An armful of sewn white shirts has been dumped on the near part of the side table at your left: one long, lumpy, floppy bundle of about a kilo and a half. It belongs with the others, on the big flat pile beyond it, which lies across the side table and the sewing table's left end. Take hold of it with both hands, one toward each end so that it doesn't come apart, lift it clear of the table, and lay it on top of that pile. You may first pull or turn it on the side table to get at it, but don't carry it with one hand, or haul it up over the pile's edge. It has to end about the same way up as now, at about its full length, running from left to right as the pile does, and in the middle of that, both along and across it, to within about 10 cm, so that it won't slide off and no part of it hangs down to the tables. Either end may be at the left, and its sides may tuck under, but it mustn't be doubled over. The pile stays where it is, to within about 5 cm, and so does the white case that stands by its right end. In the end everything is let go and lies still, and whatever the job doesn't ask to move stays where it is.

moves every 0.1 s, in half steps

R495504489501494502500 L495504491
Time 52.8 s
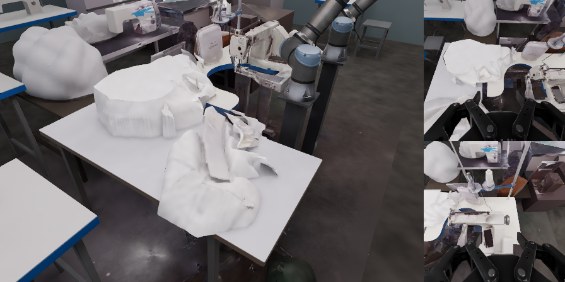C538 R622571756460588527556500583087 L520576605465590527555496584088

R487506479503490501500 L488508481499500498500
R483510471504484503500 L484512472
R482510469504484503500 L481514471498500496500
R478512466506482504500 L480516470
R478512464506482504500 L479516468498502496500
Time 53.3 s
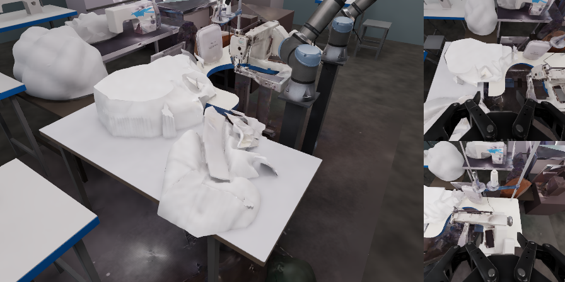C538 R619572752457587525550500587087 L518578601465590526555497584088

R477512463506480504500 L479516468496502497500
R476514461506478504500 L478516466
R477514458506478504500 L478516466496500497500
R477514460506478504500 L480516465
R477514458506478504500 L479516463496500497500
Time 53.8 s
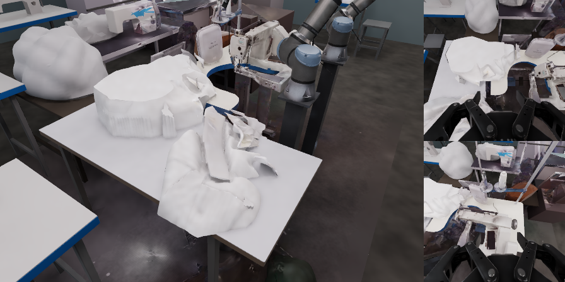C538 R616574747453585523541498591087 L515580597467591525555497583088

R475514459506478504500 L478518462497500495500
R475514459506478504500 L477518463
R475514459504478504500 L476518461497502495500
R475514459505478506500 L476518461
R477514460504480504500 L476516461496502497500
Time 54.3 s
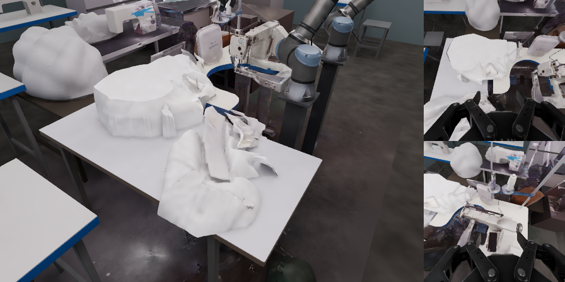C538 R612577740448583520530496595087 L512583591469592524555497583088

R477514458506480504500 L476518461
R477514458506480504500 L476516461496500497500
R477514458506478504500 L475516459
R475514459507478505500 L475516459496500496500
R475514459507478505500 L475516459
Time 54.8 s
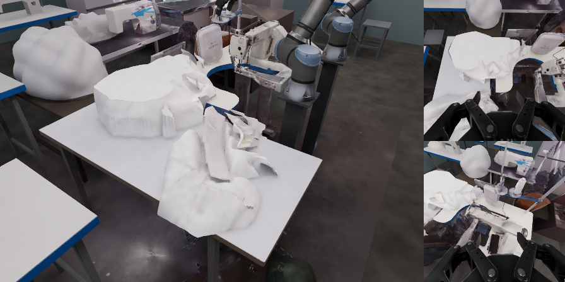C538 R609579734445582516519493598087 L508585585470593523555497583088

R475512459506478504500 L476516461
R477512458506478504500 L476516461496502497500
R477512458506478504500 L475516459
R477514458506478504500 L475516459496502497500
R477514458506478504500 L475516459
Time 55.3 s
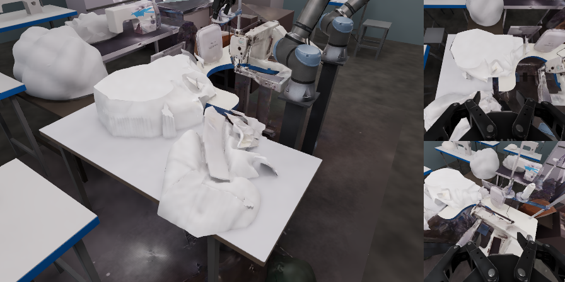C538 R605581728441580513508490599087 L505588579472594521556498583088

R475514459504478504500 L475516459496500496500
R476514461504480504500 L476516461
R477514458504480504500 L476516461
R477514458506480504500 L476518461496500496500
R477514458506478504500 L475518459
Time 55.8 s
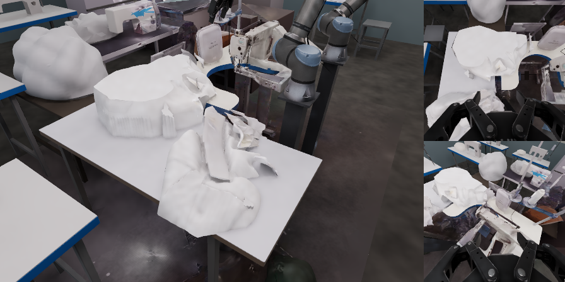C538 R601583722439579508497488599087 L501591574474595520556498583088

R477514458507478505500 L475518459
R477514458507478505500 L475518459496502497500
R477514458506478504500 L476516461
R477514458506478504500 L476518461496502497500
R477516458506478504500 L476518461
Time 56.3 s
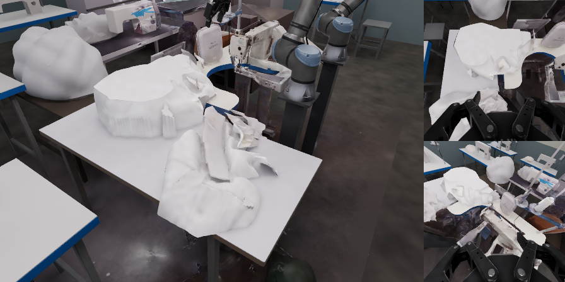C538 R598585715436577504487484598087 L498593568476595518557499582088

R477516458504478504500 L475518459496502496500
R477518458504478504500 L475518459
R477518458504478504500 L475518459
R477518458506480504500 L476518461496500496500
R477518458507480505500 L477520460
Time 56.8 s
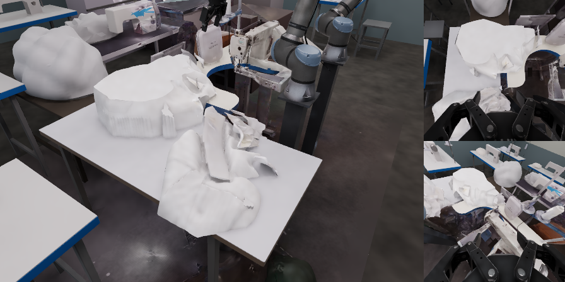C538 R595587709434575498476481595087 L494596562478596517557499582088

R477518458507480505500 L477520460
R477518458507478505500 L477520460496500497500
R477520458505478506500 L476520461496502497500
R478520457504478504500 L476522461496502496500
R478520457504478504500 L477522463
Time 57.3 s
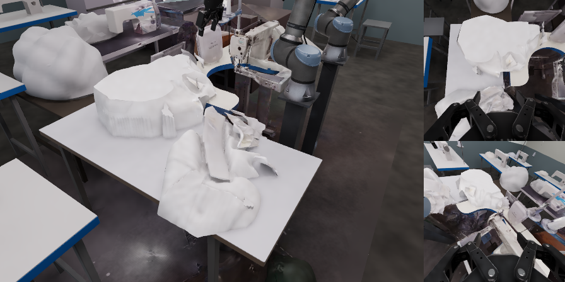C538 R591590703432573494467477591087 L491599556479597515557499582088

R478520457504478504500 L477522463
R478522457505480506500 L478522462498500496500
R479522459505480506500 L478524462498500496500
R479522459505480506500 L478524462496500496500
R479522459505478506500 L478524462
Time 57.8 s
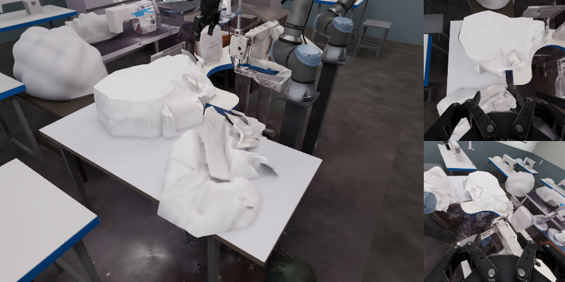C538 R588593697431572488458474587087 L488603551481597514557499582088

R481522458507478505500 L477524463
R486518467504484504500 L483518471
R486518467504484504500 L484520472498502496500
R486520467504484504500 L484520472
R484522463505482506500 L482524469496502497500
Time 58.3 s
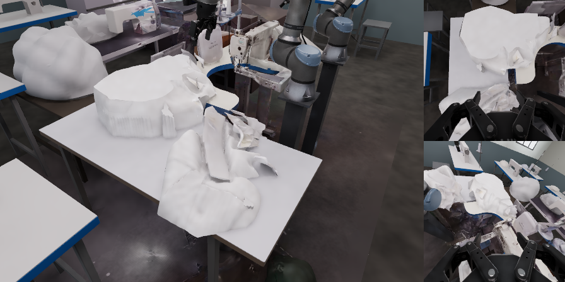C538 R586595692431570484451470582087 L485606547483598513558499582088

R483524462505480506500 L481524467496502496500
R482524460505480506500 L480526465
R481524458505480506500 L479526463
R486520467505484506500 L483522471
R486520467505484506500 L484522472498500496500
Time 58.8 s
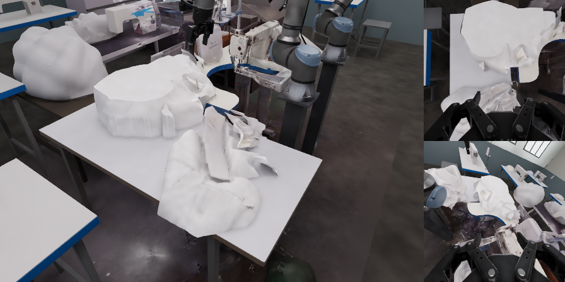C538 R583599686430568479444466576087 L482610542485598511558500581088

R486522467505484506500 L484522472
R485524465505482506500 L483524471496500496500
R484526463505482506500 L482526469
R485526461505480506500 L481528467
R484526459504480507500 L480528465496502497500
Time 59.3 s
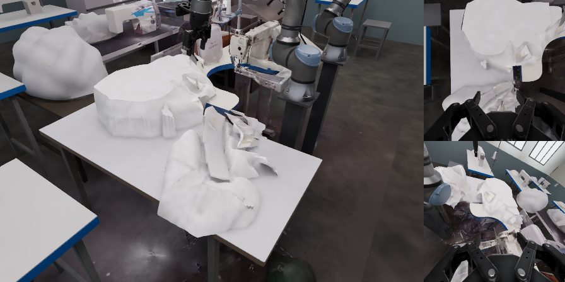C538 R581602681430567474439462570087 L480614538487599510558500581088

R487522466504484507500 L484524472
R487522466504484507500 L484524472498502496500
R487524466504484507500 L484524472
R486526464505484506500 L483526471497500495500
R486528462506482508500 L482528469
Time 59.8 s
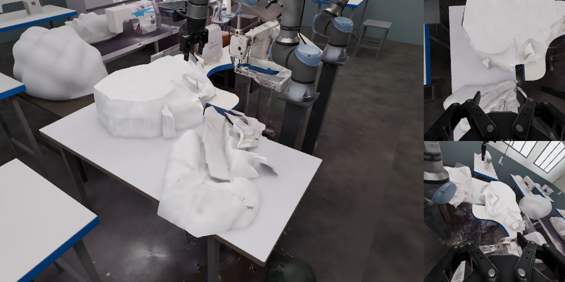C538 R579605676430564470435459563087 L478617534489599509559500581088

R486528462506482508500 L482530469
R485528461505480509500 L484530468496500496500
R488524468504484507500 L486526473
R488524468504484507500 L486526473
R488526468504484507500 L486526473
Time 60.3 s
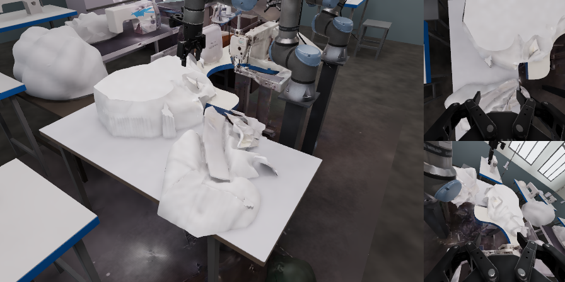C538 R577609671430562465431454556087 L475622530491599507559500581088

R487528466505484509500 L484528472496502497500
R488530463505482509500 L484530472
R487530462505482509500 L483532471496502496500
R487532462505482509500 L485534470
R490526467504484507500 L486528473
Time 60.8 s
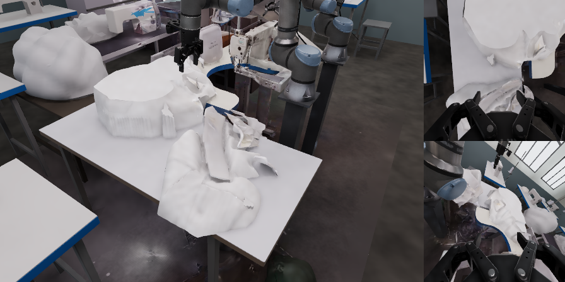C538 R575614665431560460428450549087 L473626526492600506560500580088

R490528467504484507500 L487528475
R490528467505484509500 L487530475498500496500
R489530465505484509500 L487532475
R488532463505482509500 L486532473497500495500
R488532463505482509500 L486534473
